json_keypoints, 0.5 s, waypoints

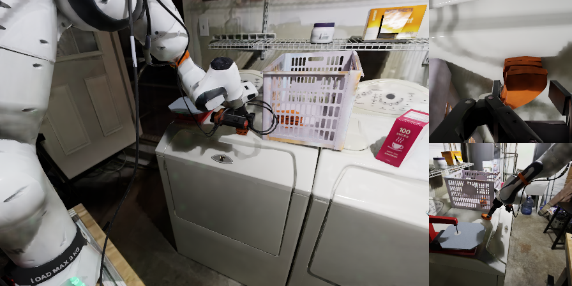R 717 8 33, 51 11 -85, -21 98 0, 59. Camera 44 -455 449, 62 58 -52, 67 -75 -4
{"arm": {"points": [656.5, -4.9, 135.0, 726.0, -30.4, 32.6, 709.0, 47.2, 32.5]}}

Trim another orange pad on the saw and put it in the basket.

{"arm": {"points": [656.4, -4.6, 135.0, 725.1, -25.8, 32.6, 709.9, 43.3, 32.6]}}
